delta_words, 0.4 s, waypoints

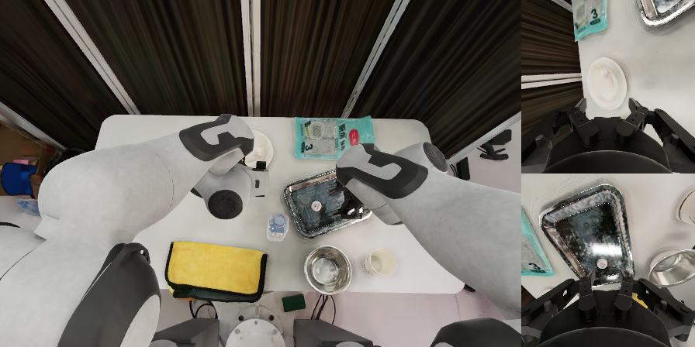R 225 800 245, -37 93 0, 3 1 -100, 48. L -56 801 369, 3 77 63, -4 63 -77, 84. Camera 896, 1 92 39, 100 -1 0

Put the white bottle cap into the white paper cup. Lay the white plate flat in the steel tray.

R left 7 down 23 away 6 tipnear 1 cw 2 tipright 1 open 1 L right 14 down 28 away 18 ccw 2 open 1
